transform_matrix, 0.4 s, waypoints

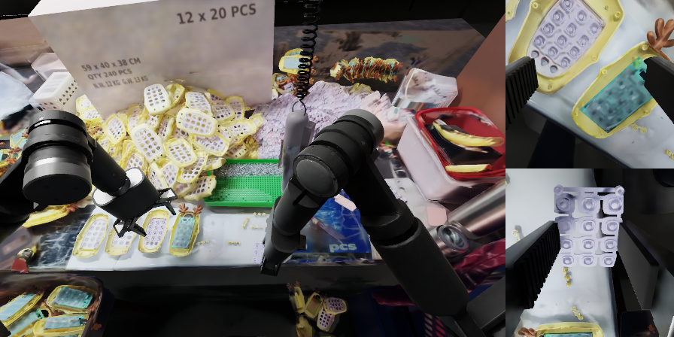R 406 -38 64, 2 15 -99, -99 11 0, 42. L 474 226 61, 5 1 -100, 67 -75 3, 73. Camera 262 -34 597, 57 5 -82, 4 -100 -4
right matrix: -0.106 -0.994 0.020 0.406 -0.982 0.108 0.153 -0.038 -0.154 -0.003 -0.988 0.064; gripper: 0.042
left matrix: 0.744 0.666 0.053 0.474 0.667 -0.745 0.011 0.226 0.047 0.027 -0.999 0.061; gripper: 0.073

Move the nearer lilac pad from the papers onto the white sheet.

right matrix: -0.117 -0.993 0.021 0.426 -0.982 0.118 0.146 -0.020 -0.147 -0.004 -0.989 0.016; gripper: 0.036
left matrix: 0.744 0.666 0.052 0.475 0.667 -0.745 0.011 0.226 0.046 0.026 -0.999 0.061; gripper: 0.075
